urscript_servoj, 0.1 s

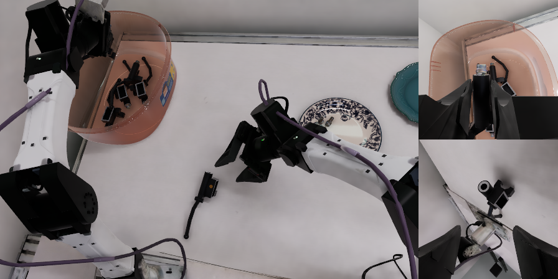R joints 43 112 73 -13 -28 72, 268 97 114, 8 71 -70, -30 -66 -69, 65. L joints 11 107 103 -23 17 27, 544 397 305, 90 -8 -44, -23 -92 -31, 22. Camera 2 3 876, 40 18 -90, 7 -98 -16
servoj([0.7513, 1.9551, 1.2807, -0.2286, -0.4857, 1.2613]) # right
rq_move(66) # right
servoj([0.1847, 1.8720, 1.8033, -0.3944, 0.3000, 0.4776]) # left
rq_move(191) # left

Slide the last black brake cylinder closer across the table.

servoj([0.7847, 1.9100, 1.3035, -0.2500, -0.3708, 1.2617]) # right
rq_move(65) # right
servoj([0.2164, 1.9793, 1.9049, -0.2990, 0.1591, 0.4130]) # left
rq_move(255) # left
